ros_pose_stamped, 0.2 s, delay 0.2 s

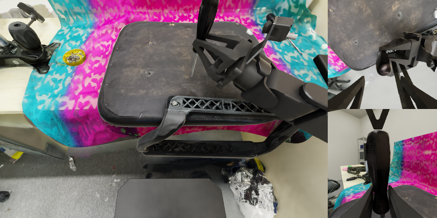R 489 -49 213, 49 82 31, 86 -51 0, 22. L 487 -45 322, 0 1 -100, -51 -86 -1, 55. Base. Camera 218 27 400, 51 0 -86, 0 -100 -1
right_pose: {position: {x: 0.4887, y: -0.0488, z: 0.2129}, orientation: {x: -0.512, y: -0.291, z: -0.701, w: 0.401}}
right_gripper: {position: 0.0224}
left_pose: {position: {x: 0.4872, y: -0.0452, z: 0.3217}, orientation: {x: -0.965, y: 0.263, z: -0.001, w: 0.003}}
left_gripper: {position: 0.0551}
base: {forward: 0.0000, left: 0.0000, turn_left: 0.000}

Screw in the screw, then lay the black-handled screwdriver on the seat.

right_gripper: {position: 0.0000}
left_pose: {position: {x: 0.4922, y: -0.0471, z: 0.3067}, orientation: {x: -0.967, y: 0.255, z: -0.010, w: -0.002}}
left_gripper: {position: 0.0557}
